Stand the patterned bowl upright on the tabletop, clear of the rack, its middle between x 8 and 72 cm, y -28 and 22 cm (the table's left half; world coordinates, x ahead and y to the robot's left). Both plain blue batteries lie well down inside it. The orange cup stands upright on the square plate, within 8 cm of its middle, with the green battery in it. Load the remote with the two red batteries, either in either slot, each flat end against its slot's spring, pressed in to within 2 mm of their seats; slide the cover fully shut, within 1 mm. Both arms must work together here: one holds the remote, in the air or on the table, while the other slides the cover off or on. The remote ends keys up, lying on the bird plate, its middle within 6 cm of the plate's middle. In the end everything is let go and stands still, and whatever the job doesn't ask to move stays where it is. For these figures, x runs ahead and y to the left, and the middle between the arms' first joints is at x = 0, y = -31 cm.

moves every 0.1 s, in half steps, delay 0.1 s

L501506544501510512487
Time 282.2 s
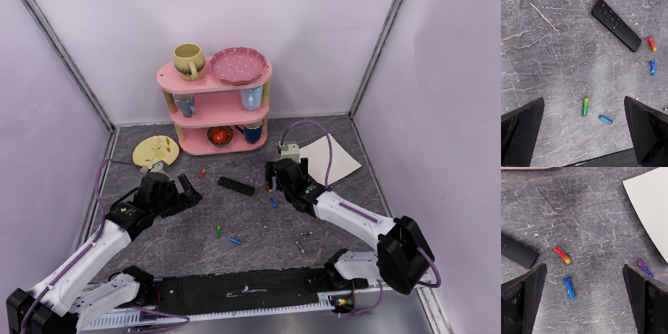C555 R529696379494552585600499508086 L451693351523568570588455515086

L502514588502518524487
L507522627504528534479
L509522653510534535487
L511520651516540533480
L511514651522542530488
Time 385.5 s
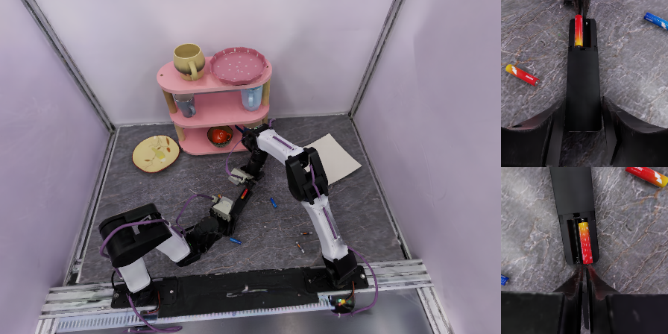C555 R499729381465583457421497561003 L484726355547531583587499451038

R478494470 L502506498
R477494464 L502506498
R475492460 L502506498
R473492456496500506500 L500506498
R471494454496500504500 L500506498
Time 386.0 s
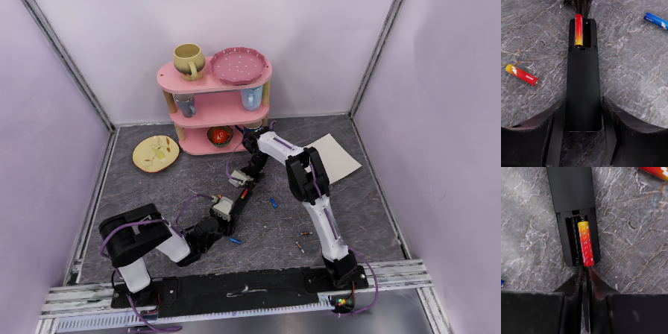C555 R499730381464584460422496562003 L484726355547531583587499451038

R471494454494500504500 L500506498
R471494454492498503500 L502506498
R471494454492498503500 L502506498
R471494454490498505500 L500506498
R471494454490496505500 L500506498
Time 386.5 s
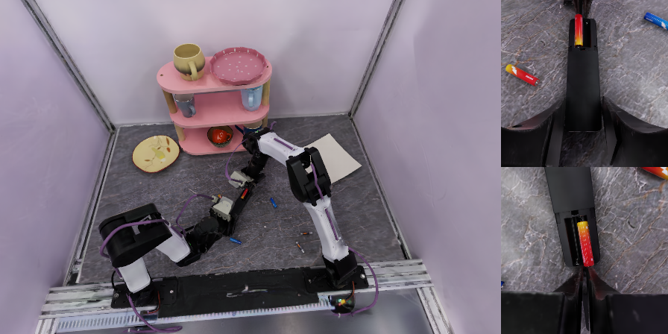C555 R499730381464585462422495563003 L484726355547531583587499451038

R471494454490496505500 L500506498
R471494454490496505500 L502506498
R471494454490496505500 L502506498
R477494464490496505500 L502506498
R482492475490496505500 L500506498
R487492483490496505500 L500506498
R492490493490496505500 L500506498
R496492502490498505500 L502506498
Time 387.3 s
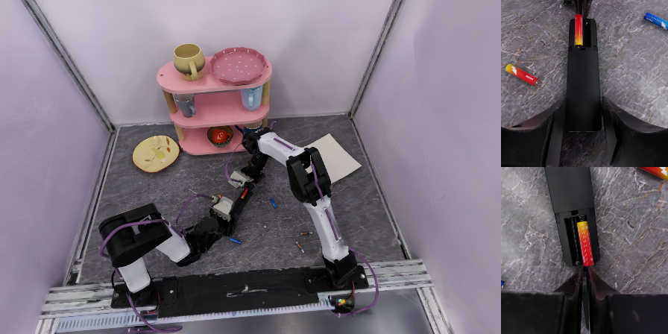C555 R499730381464585461422495562003 L484726355547531583587499451038

R503494510492498505500 L502506498
R503496510494500506500 L502506498
R503494508494500506500 L500506498
R502494504496502506500 L500506498
R500496506496502506500 L500506498
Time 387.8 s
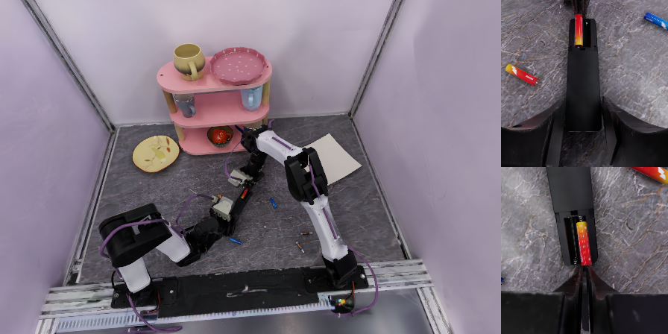C555 R498729381466584458420497560003 L484726355547531583587499451038

R502490506498502506500 L502506498
R500482506498504506500 L502506498
R500476506498504506500 L502506498
R499472508 L500506498
R499476508 L500506498
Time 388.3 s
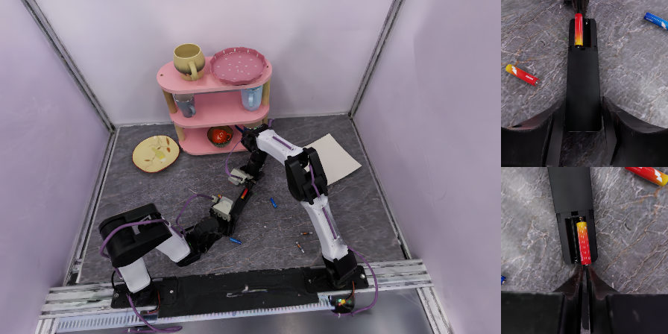C555 R498727381464583457420497560003 L484726355547531583587499451038

R501484508 L500506498
R500492502 L500506498
R498492498 L502506498
R494494496 L502506498
R495494492 L502506498
R493494489 L500506498
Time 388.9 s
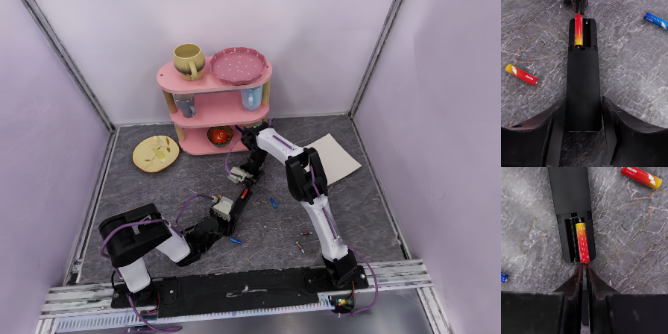C555 R498727381464583456420497560003 L484726355547531583587499451038

R489492489 L500506498
R487488487 L500506498
R485484485 L500506498
R483484483 L500506498
R483486479 L502506498
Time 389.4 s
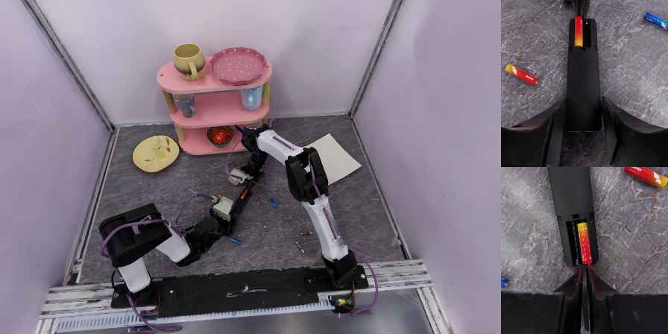C555 R498728380464583457421497562003 L484726355547531583587499451038

R483486479 L502506498
R483484479 L502506498
R483484481 L500506498
R483484481 L500506498
R483484481 L500506498
R483484479 L502506498
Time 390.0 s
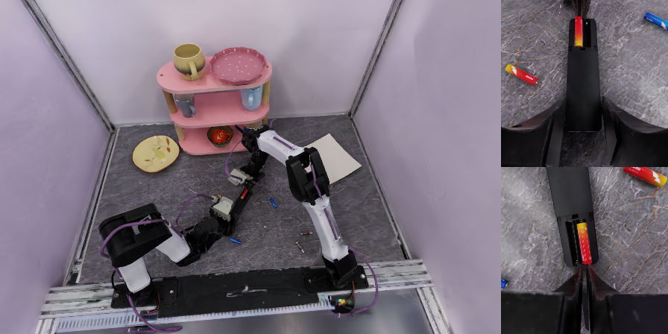C555 R498728380463583459422496562003 L484726355547531583587499451038

R483486481 L502506498
R485486483 L502506498
R487492485 L500506498
R489498485 L500506498
R489500485496498502500 L502506498
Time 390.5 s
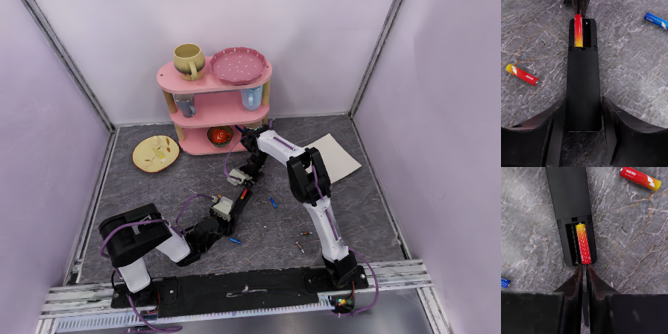C555 R497726380463584460422495562003 L484726355547531583587499451038

R489500485 L502506498
R489502483494498502500 L502506498
R487504481494498502500 L502506498
R485506479496498502500 L500506498
R484510477496498502500 L502506498
R484512475494496502500 L502506498
R482514473494496502500 L502506498
R482514473492496503500 L502506498
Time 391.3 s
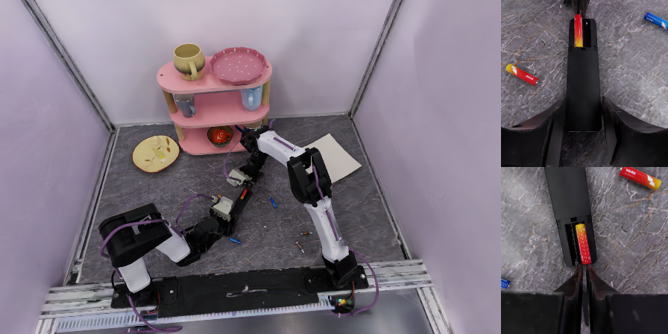C555 R497726380463585462422495563003 L484726355547531583587499451038

R482512473492496503500 L500506498
R482510473492496503500 L502506498
R482506473490496503500 L502506498
R482506473490496503500 L502506498
R480504470490496503500 L502506498
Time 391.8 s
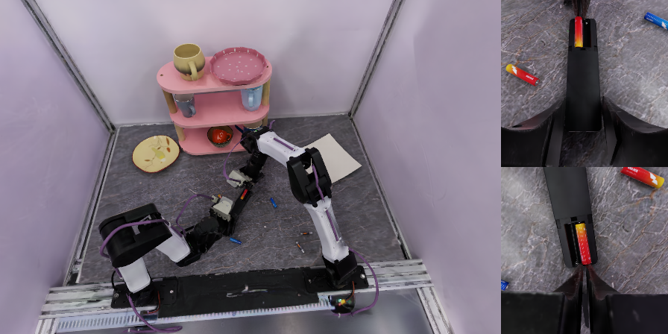C555 R498727380463585462423494563003 L484726355547531583587499451038

R482504471490496503500 L502506498
R482504471490496503500 L502506498
R482508473490496503500 L502506498
R482510471490496503500 L500506498
R482514473490496503500 L500506498
R482516473490496503500 L500506498
R482514471490496503500 L502506498
R480514470490496503500 L502506498
R485512479490496503500 L502506498
R491510485490496503500 L502506498
R494508494490496503500 L502506498
R498506500490496503500 L502506498
R502504506490496503500 L502506498
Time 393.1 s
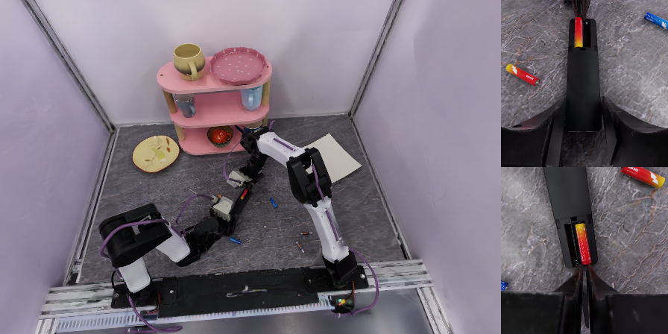C555 R497727380463585462422494563003 L484726355547531583587499451038

R507506513490496503500 L502506498
R509514513490496501500 L502506498
R511516513492498501500 L502506498
R511518513 L502506498
R513518515 L502506498
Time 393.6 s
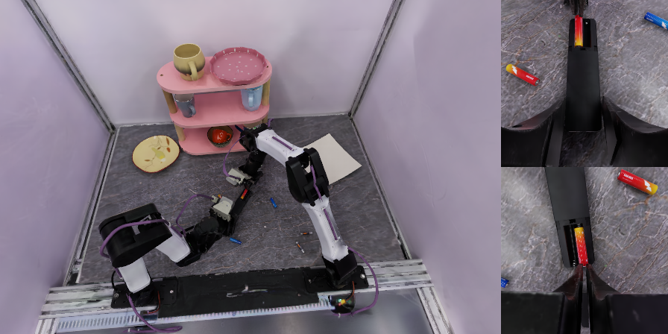C555 R496726380464584459421495561003 L484726355547531583587499451038

R511508515 L502506498
R511498513 L502506498
R507492509 L502506498
R506488506 L502506498
R502494500 L502506498
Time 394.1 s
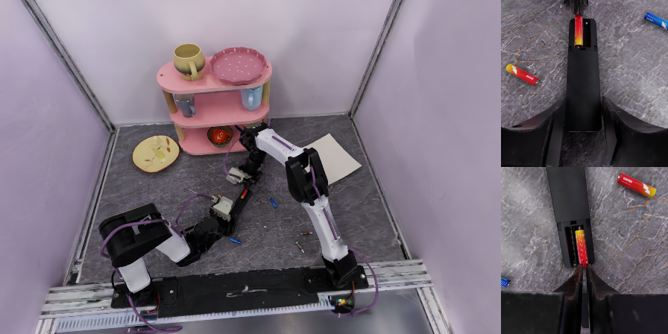C555 R496725379463582457421497561003 L484726355547531583587499451038

R496496496 L502506498
R493498489 L502506498
R489500483 L502506498
R494496496506504500500 L502506498
R497492512510504501500 L502506498
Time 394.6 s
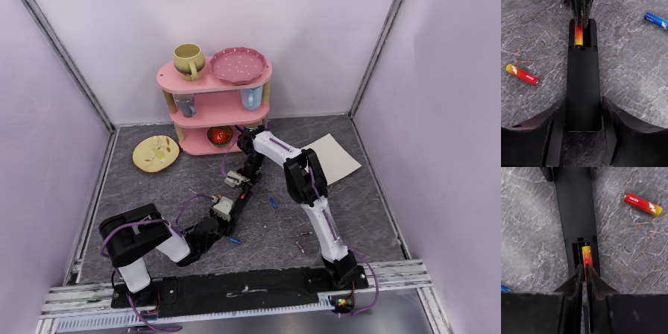C555 R495726373465581452420500560003 L484726355547531583587499451038

R500496522512506503500 L502506498
R502504526512506503500 L502506496
R502510524512504503500 L502506498
R502516526514504503500 L502506498
R500518528514504505500 L502506498
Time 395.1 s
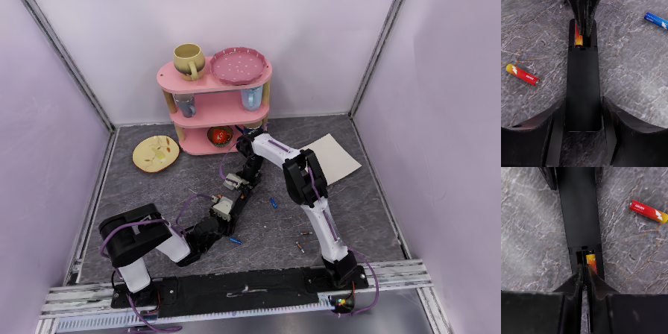C555 R495727372465581452420501560003 L484726355547531583587499451038

R500518528514504505500 L502506496
R502518528514502503505 L502506498
R502522528512502503505 L502506498
R502522528512502503500 L502506498
R502520528512502503500 L502506498
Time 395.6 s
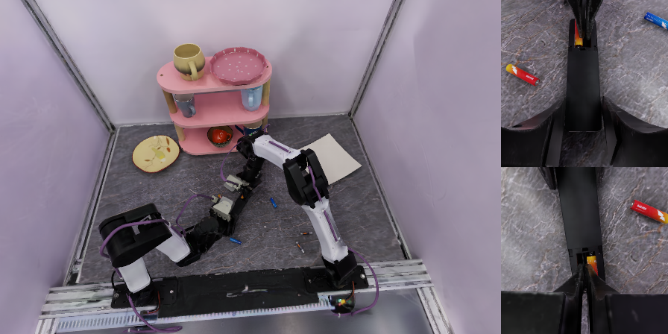C555 R495728372464581453420500561002 L484726355547531583587499451038

R506508532512502503500 L502506498
R509496537510502503500 L500506498
R511484539510502503500 L502506498
R515472543510502501500 L502506498
R517462547510502501500 L502506498
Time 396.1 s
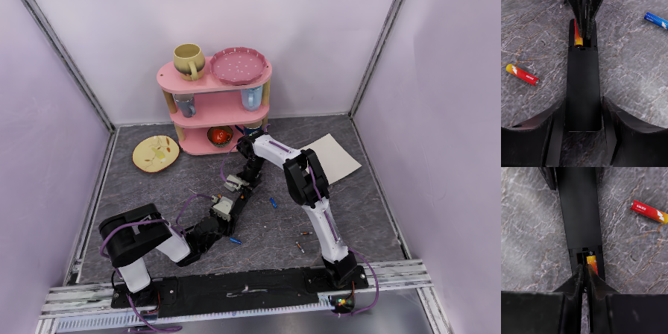C555 R495726372464581453420499560003 L484726355547531583587499451038

R519460545510502501500 L502506498
R525476536506502498500 L502506498
R528494526 L502506498
R526504524 L502506498
R520506526504502496500 L502506498
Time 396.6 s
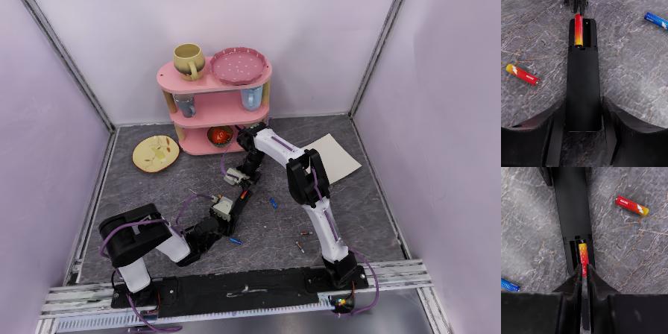C555 R494720375463581455420496560004 L484726355547531583587499451038

R520506528504502496500 L502506498
R518506527506504498500 L502506498
R518508525506504498500 L500506498
R515510517 L500506498
R507510511 L500506498
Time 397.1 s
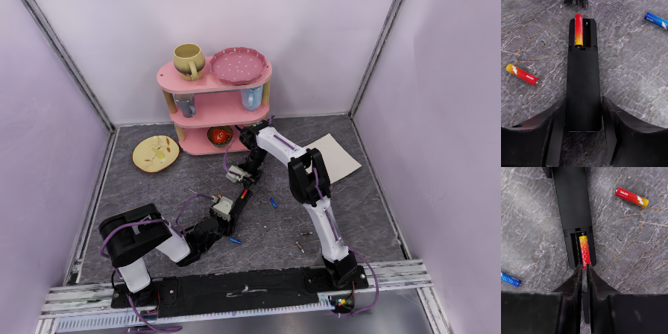C555 R497720378461581457422496562004 L484726355547531583587499451038

R502510506 L502506498
R500508504 L502506498
R500508502 L502506498
R500506500 L502506498
R500506498 L502506498
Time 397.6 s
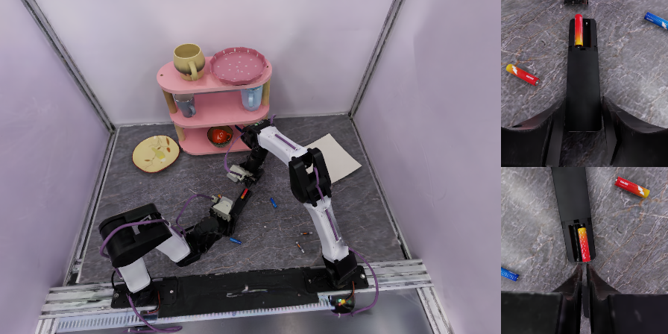C555 R497720379462583459421495562004 L484726355547531583587499451038

R500504496 L502506498
R500504496 L502506498
R500502496 L502506498
L502506498
L502506498
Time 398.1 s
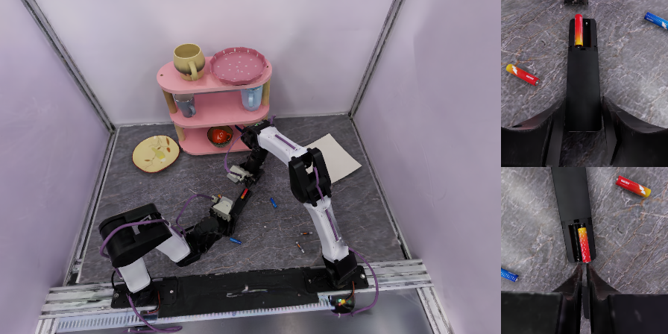C555 R497721379462583458421495562004 L484726355547531583587499451038

L502506498
R500504500 L502506498
R498510502 L502506498
R498514504 L502506498
R496516506 L502506496
R496510506 L502506498
R496502506 L502506498
R498498506 L502506498
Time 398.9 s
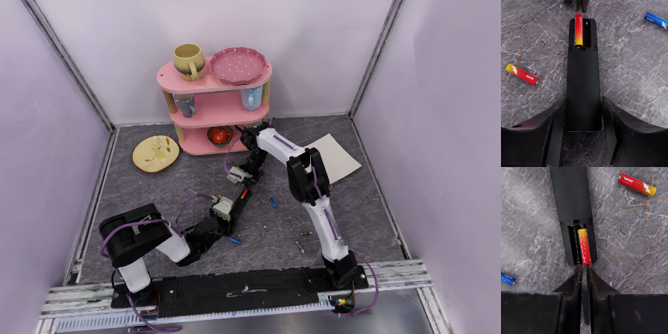C555 R497724379463582457421496562004 L484726355547531583587499451038

R498496504 L502506496
R498498504 L502506498
R498502504 L502506498
R496506502 L502506498
R498508500 L502506496
R498510498 L502506498
R498510498 L502506498
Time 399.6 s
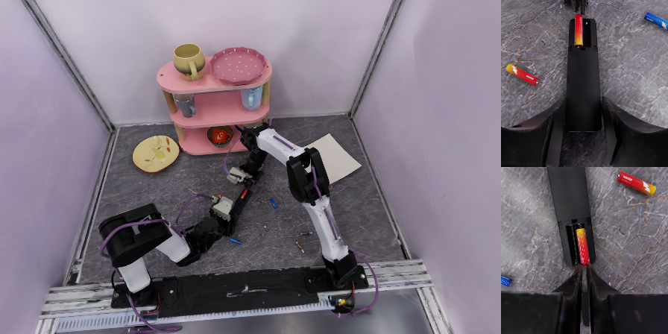C555 R497725379462582458421496562004 L484726355547531583587499451038

R498506500 L502506498
R498504498 L502506498
R498504498 L502506498
R498504498 L502506498
R498504498 L502506498
R498504498 L502506498
R498502498 L502506498
R498502498 L502506498
R494504494 L502506498
R493504491 L502506498
R491504487 L502506498
R489504485 L502506498
